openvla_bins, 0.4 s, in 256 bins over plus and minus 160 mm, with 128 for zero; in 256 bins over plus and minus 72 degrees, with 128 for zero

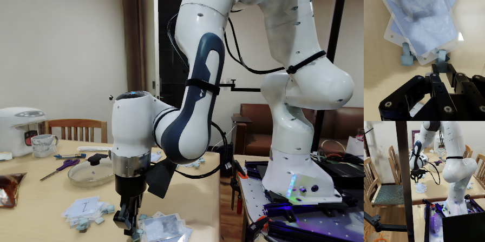R -133 274 477, -9 96 25, -13 24 -96, 20. Camera 417, 1 -97 -23

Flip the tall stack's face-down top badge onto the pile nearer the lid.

128 128 128 128 128 128 0
